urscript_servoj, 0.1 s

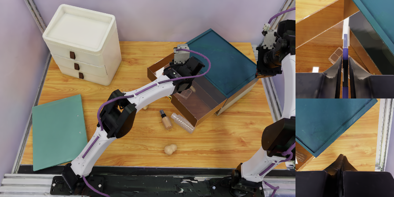R joints -11 97 108 -73 -4 -6, 363 -370 267, 48 -3 -88, -6 -100 0, 0. L joints -49 141 125 -27 -43 -35, 478 -92 125, 86 4 -50, 7 -100 5, 10. Camera -155 30 960, 51 1 -86, 2 -100 0
servoj([-0.1937, 1.6971, 1.8884, -1.2696, -0.0678, -0.1129]) # right
rq_move(255) # right
servoj([-0.8510, 2.4570, 2.1809, -0.4728, -0.7481, -0.6185]) # left
rq_move(225) # left

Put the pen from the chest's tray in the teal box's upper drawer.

servoj([-0.8587, 2.4563, 2.1448, -0.4650, -0.7793, -0.6244]) # left
rq_move(246) # left
